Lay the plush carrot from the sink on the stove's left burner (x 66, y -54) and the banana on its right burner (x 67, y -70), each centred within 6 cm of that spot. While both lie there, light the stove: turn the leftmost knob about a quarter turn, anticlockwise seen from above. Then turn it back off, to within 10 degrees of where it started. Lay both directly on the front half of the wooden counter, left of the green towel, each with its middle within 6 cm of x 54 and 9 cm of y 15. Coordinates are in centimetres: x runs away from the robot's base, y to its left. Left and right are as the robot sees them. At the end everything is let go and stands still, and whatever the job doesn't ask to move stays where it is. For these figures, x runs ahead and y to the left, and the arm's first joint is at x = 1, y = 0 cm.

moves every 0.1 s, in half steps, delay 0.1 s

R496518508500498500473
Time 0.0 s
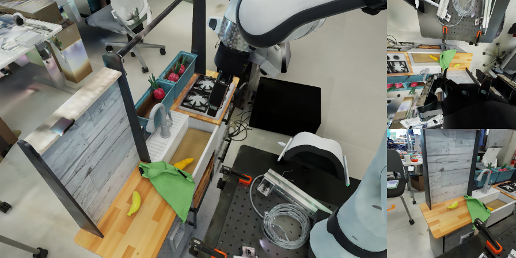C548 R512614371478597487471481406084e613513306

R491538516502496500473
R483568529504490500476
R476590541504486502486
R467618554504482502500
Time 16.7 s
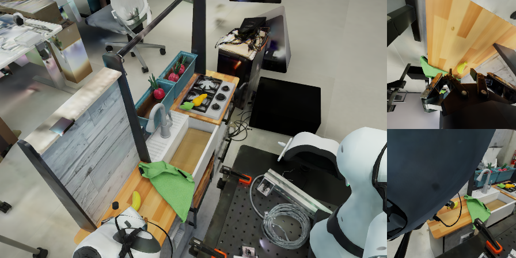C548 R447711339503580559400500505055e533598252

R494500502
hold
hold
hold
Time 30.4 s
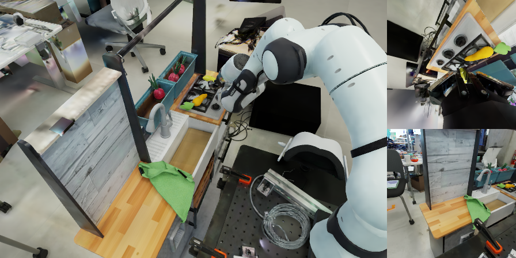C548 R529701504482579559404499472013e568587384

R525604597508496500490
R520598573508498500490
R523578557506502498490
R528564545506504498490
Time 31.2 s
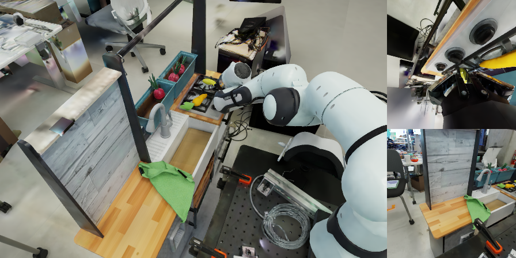C548 R529716516479577561405498470012e574621381

R524516507
R524518505
R522512507
R517500511
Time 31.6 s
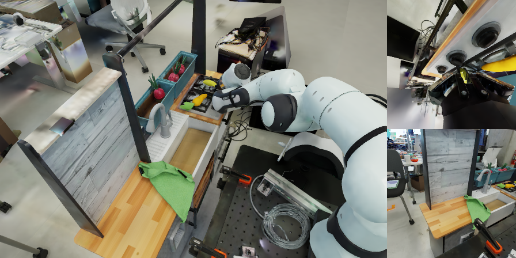C548 R530718516480577560405499470012e574624379

R512496509
R510500503
R506510496
R504518492e508508498
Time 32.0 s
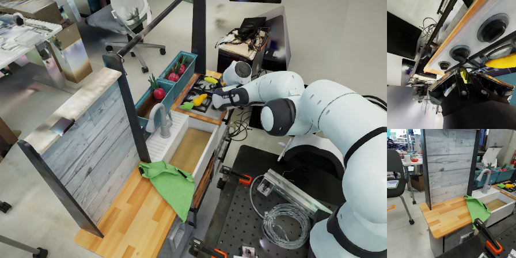C548 R532716518482577561405501470012e574626378

R502514492
R502510494
R502516492
R504516492
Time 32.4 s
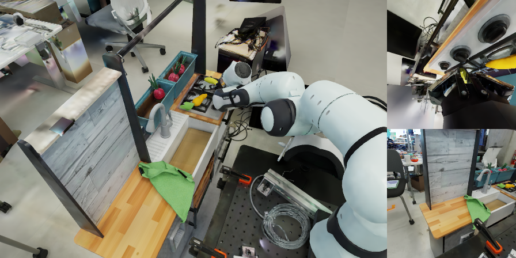C548 R532717518482577561405502470012e574627378

R500512494
R500508494
R500506496
R498504498
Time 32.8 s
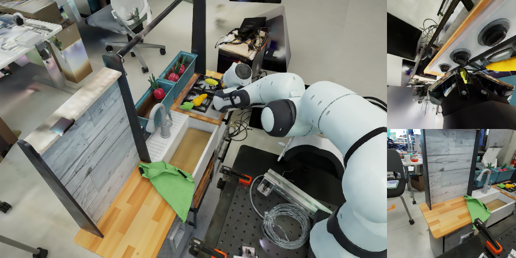C548 R532718517482577561404501470012e574627378

R498494502
R498494502
R498494502
R498494502
R498494502
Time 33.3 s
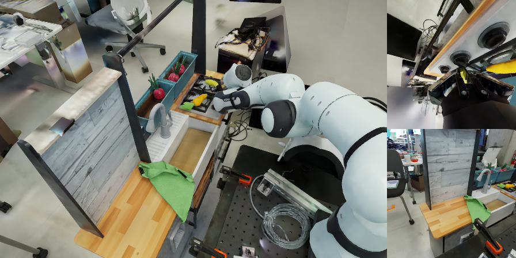C548 R532719517481577561404500471012e574628378

R498494502
R498492504
R498492504
R498492504
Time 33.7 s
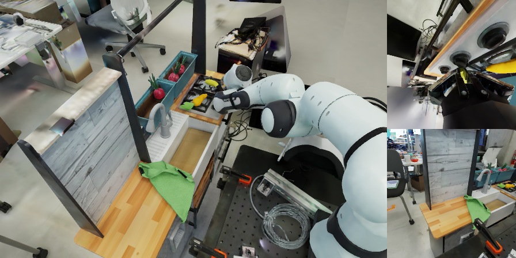C548 R532719516481577561404499471012e574628378

R498492504500498498517
R498492504500498498517
R498492504500498498517
R497484510502496498509
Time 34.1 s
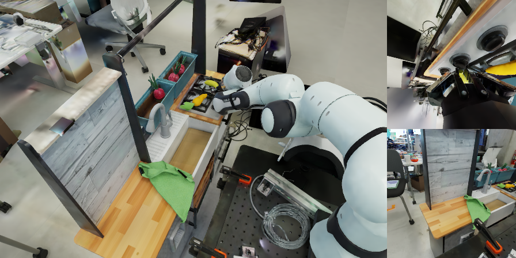C548 R532720516481577560404499471029e574628378

R499482510
R499482510
R499482510
R497482510
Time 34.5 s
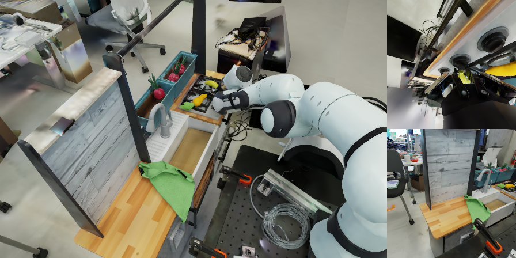C548 R532720516481577560405500470029e574628378

R499482510
R499482510
R499484510
R500474502
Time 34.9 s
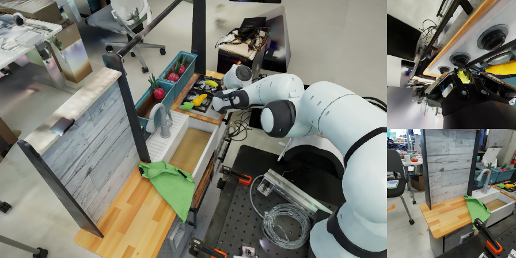C548 R532719517481577561405500470029e574626378

R502468494
R505446482496504500506
R508430470488510503506
R503420432468524504505
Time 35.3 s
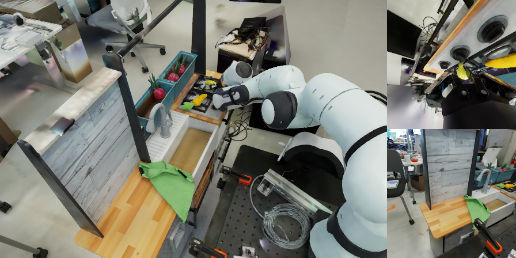C548 R532713518481577562405501470036e572615381

R497418396452538502500
R484454349434552499500
R478502303420562494500
R485556319427560492500
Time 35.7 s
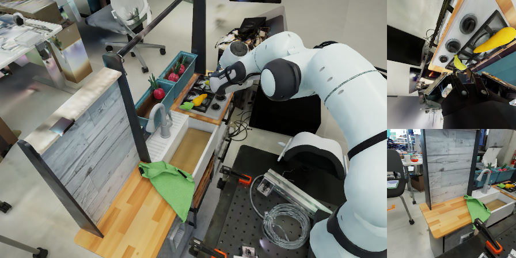C548 R528702507491590544401495490036e566594384

R493582362441556489500
R504592420466538492500
R508596464484524495500
R506584494496512498500
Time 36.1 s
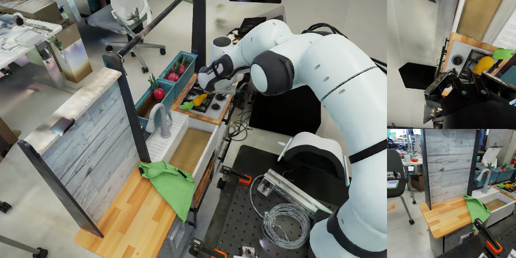C548 R528711489503598520401501511036e559587381

R498570506500508500500
R492548508502506502500
R489530511
R489518511
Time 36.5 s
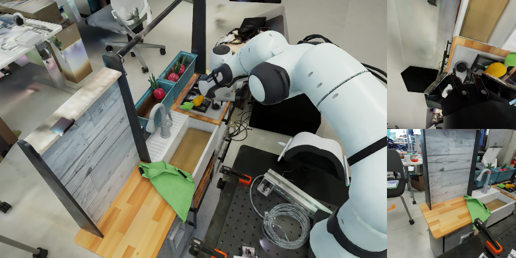C548 R529717489504598520401502513036e559593381

R488514509
R490514506
R492516504
R492518502
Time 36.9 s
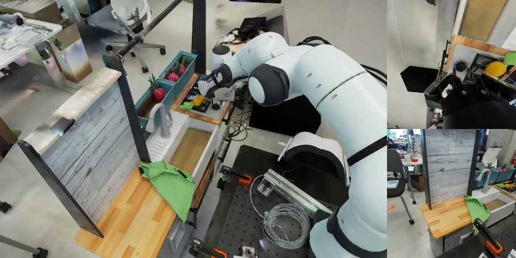C548 R528717490504598520401501514036e559594381

R494514502
R496508502
R496502502
hold
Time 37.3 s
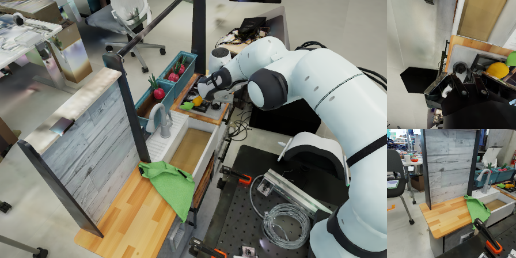C548 R528720490504598521401500515036e560597381

R500496500
R500496498
R502498496
R502498496
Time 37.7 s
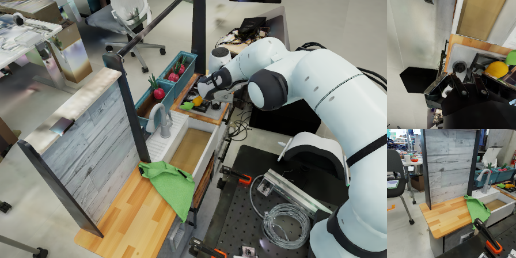C548 R527720491503598521401500515036e560598381

R502498496
R502498496
R500498496
R500498496
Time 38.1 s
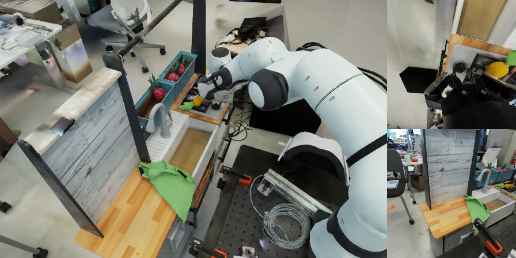C548 R527720491503598521401500515036e560598381

R502498496498500500464
R502498498498500500464
R502496498500500500467
R500496498500500500477
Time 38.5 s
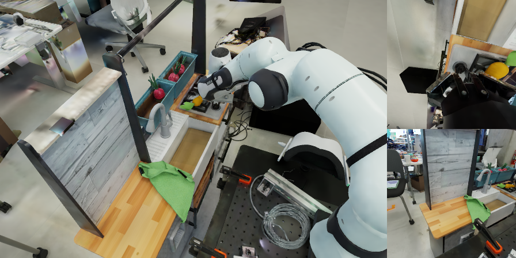C548 R527720490503598520401500515013e560598381

R500496498500500500486
R498496498500500500489
R498496498500500500489
R498496498500500500489
R498496498
R500496498
R500496498
R498496498
R500496498500478500490
R500496498500456500490
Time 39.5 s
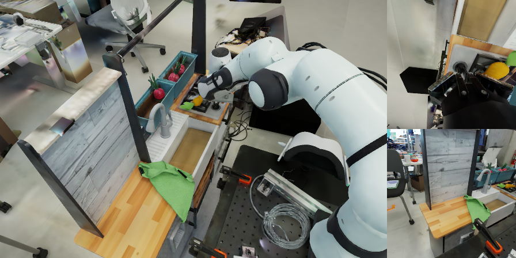C548 R528720490503598520401500514011e560597381

R500496498498428498490
R500496498496408498490
R500496498496392494490
R500496498496382492490
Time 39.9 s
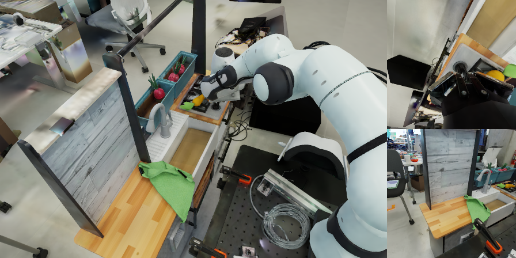C548 R528720490497598520403502475011e565596383

R500496498497376490490
R500496500497374490490
R500498500497378490490
R500498500497382490490
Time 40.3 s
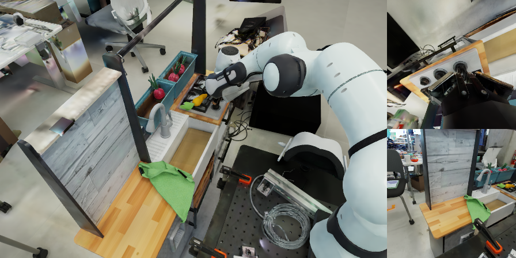C548 R528720490492598517436508424010e570596385

R500500500500500500490
hold
R500500500500506502490
hold
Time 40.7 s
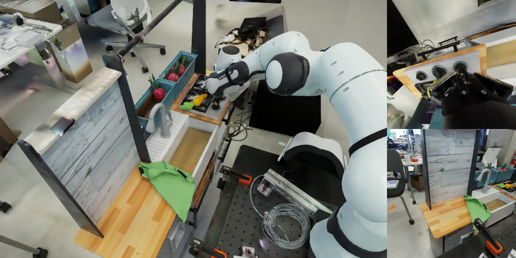C548 R528720490492598517437508423010e572596385

hold
R500500500500504502514
R500500500500504502512
R500500500500504502512
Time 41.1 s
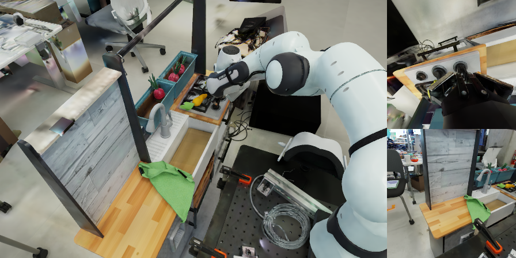C548 R527719490491598517437508423018e572596385

R506504502
R512510503
R514514505
R512512505
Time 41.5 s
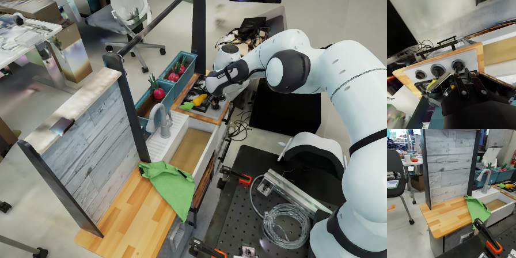C548 R527718489491598517436507424022e572595385

R510510507
R504508508
R500508506
R496506504
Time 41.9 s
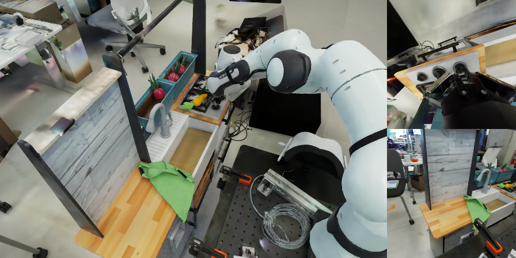C548 R528719489491598517435507424022e572595386

R496500506
R496496506
R496494506
R496494506
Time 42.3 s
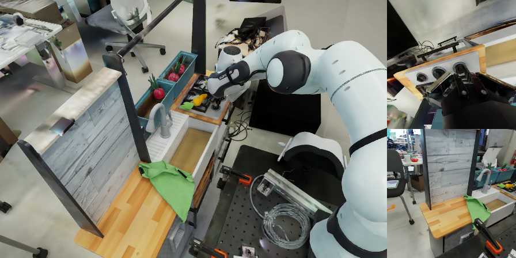C548 R528719489491598517435507424022e572595386

R496494506
R496494504
R496494504
R496496504
R498496502
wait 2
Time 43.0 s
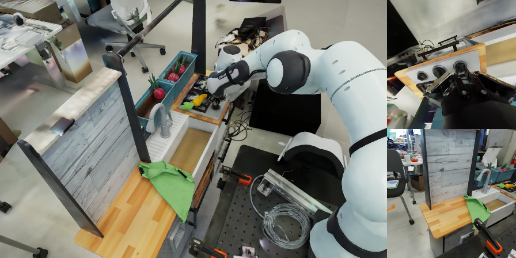C548 R528719490491598518435508424022e572595385

hold
hold
R502502498498500498477
R502502498498500498477
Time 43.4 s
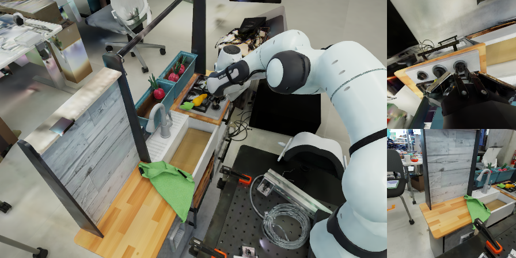C548 R528719490491598518436508424019e572595385

R500502498498500498481
R500500500498500500490
R500502500498500500492
R500502500500500500492
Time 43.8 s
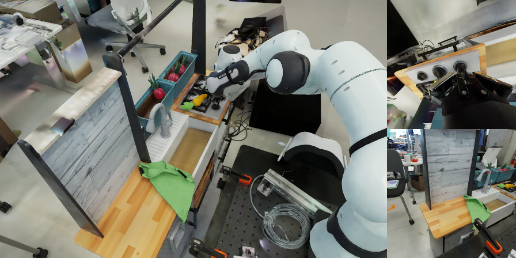C548 R528719490491598517436508424008e572595385

R500502500500500500492
hold
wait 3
R500502500500482500492
R500502500500462500492
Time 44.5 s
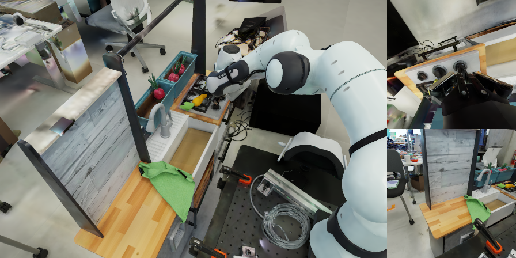C548 R528719490491598517436508423008e572596385

R500502500500440500492
R500502500498426502492
R498502500498424502492
R498502500498428502492
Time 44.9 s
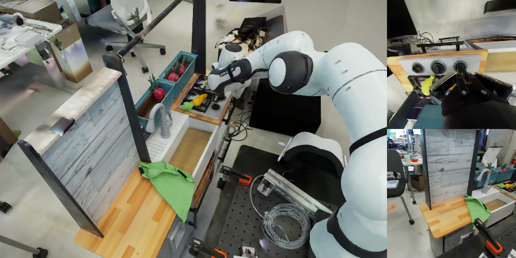C548 R528719490487598513465508407008e574598386

R498502500500450502492
R498502500500472502492
R498502500500486502492
R498502500500494502492
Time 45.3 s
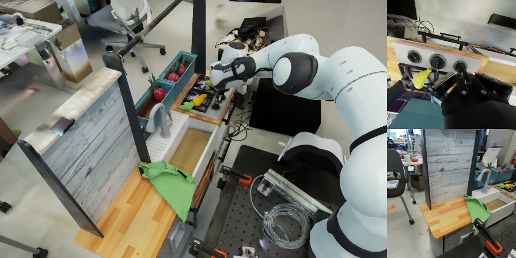C548 R528719490484598510484507402008e577600386

hold
hold
hold
hold
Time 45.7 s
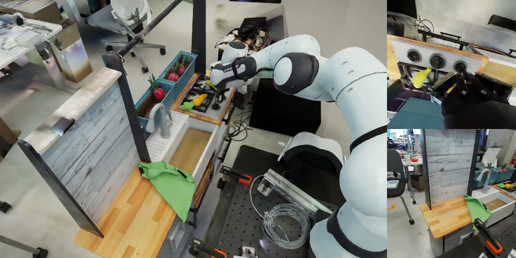C548 R528719490483598509485507401008e577601386

hold
hold
hold
hold
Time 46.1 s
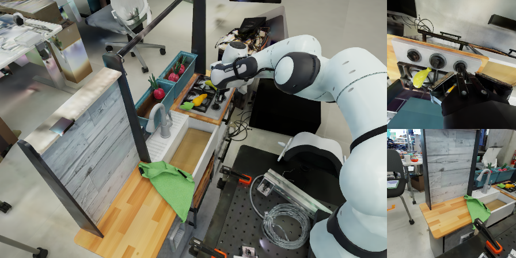C548 R528719490483598509485507401008e578601386

R498502500502518500492
R498502498502536500492
R498502498502560498492
R498502498502576498492
R498502498504590496492
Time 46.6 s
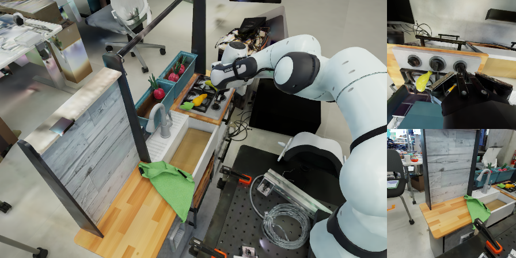C548 R528719490485598511465505406008e576600386

R498502498506600498492
R498502498506608498492
R500502498508612500492
R500502498508612500492
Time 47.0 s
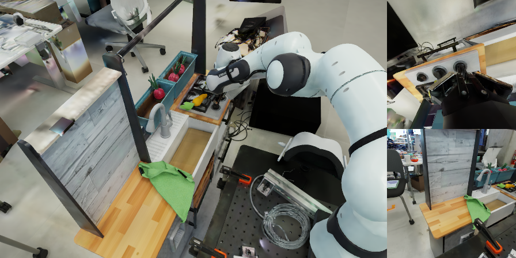C548 R528719490495599515425506434008e570597385

R500502498508612500492
R500502498506606500492
R500502500506602500492
R500502500504590502492
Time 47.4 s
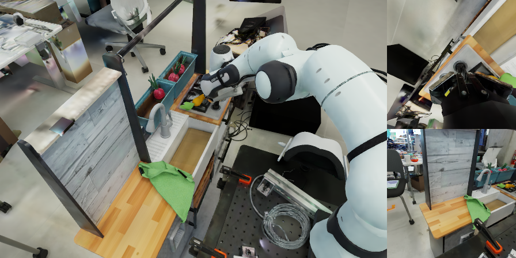C548 R528719490504598518402508480008e564598383

R500502500502582500492
R500502500500558500492
R500502500500536500492
R500502500500520502492
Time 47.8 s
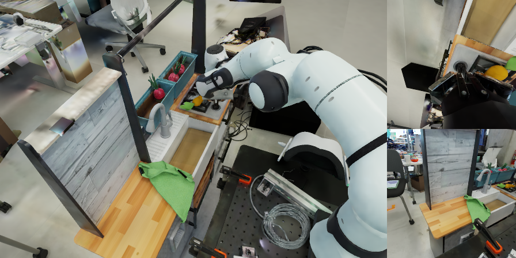C548 R528719490510598517401508507008e561600381

R500502500500514502492
R500502500500512502492
R500502500500512502492
R500502500500510502526
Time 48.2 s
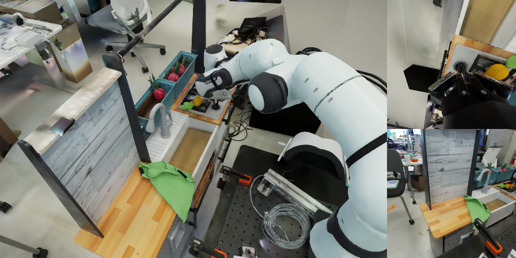C548 R528719490510598517401509511008e560601381

R500502500500510502526
R500502500500510502525
R504494506502508500516
R509484512504504498507
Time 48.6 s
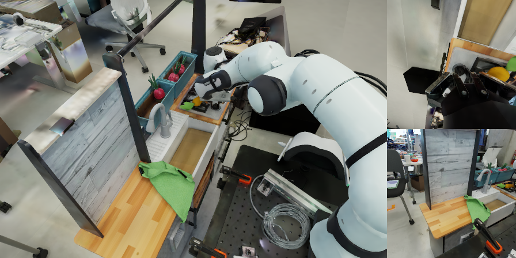C548 R527721489509598515401507514034e560602381

R509482512
R506486508
R504490502
R504494498
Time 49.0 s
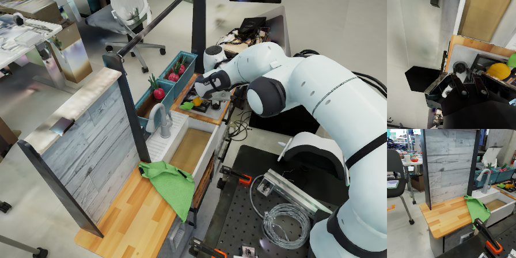C548 R527720490510598517401508515034e560602380

R502496496
R502496494
R502498494
R502486494
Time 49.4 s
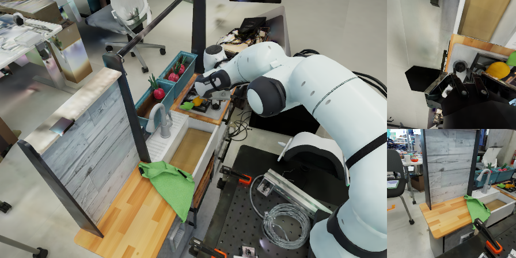C548 R527719491510598517401508515034e560601381

R502474492
R502452496498500500520
R502434498500500500520
R509430524510492499517
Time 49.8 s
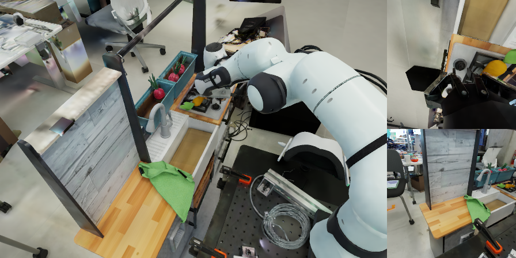C548 R527714491510598517401508515046e559598381

R518434545520484499508
R525456559526478499500
R529480565526476495500
R525500555522478495500
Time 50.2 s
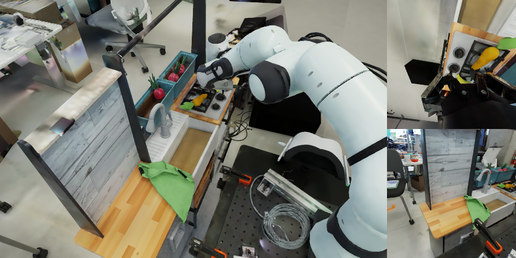C548 R529705499508596528401505511054e560592381

R519508549518480495500
R510512536512484497500
R505514526508488498500
R499512520506490498500
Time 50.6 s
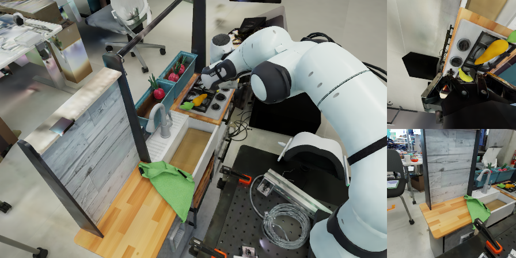C548 R532705503508594533400506507054e561592382

R497510520506490498500
R497508520506490498500
R497510518506490498500
R497508516506492500500
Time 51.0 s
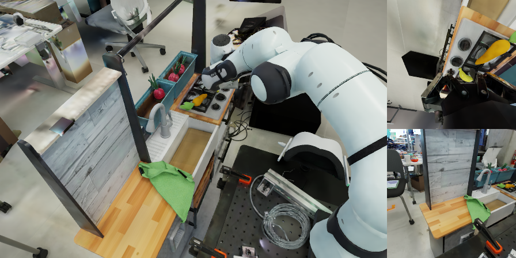C548 R532705504508594534400507505054e561593382

R495506514504496500500
R495500510
R494496506
R494494502
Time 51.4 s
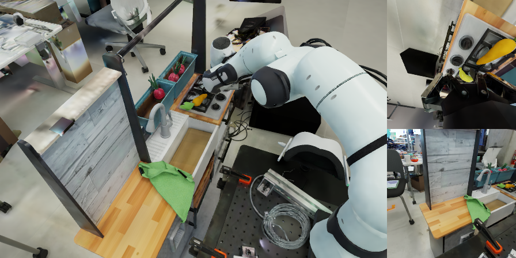C548 R532706506508593537400508503054e562596382

R498496498
R500498496
R502500494
R502502494
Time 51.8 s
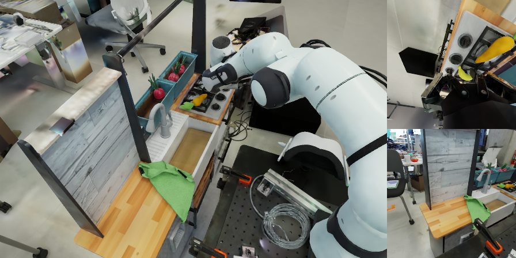C548 R531706506507593537400507503054e562597382

R502500494
R502500496
hold
hold
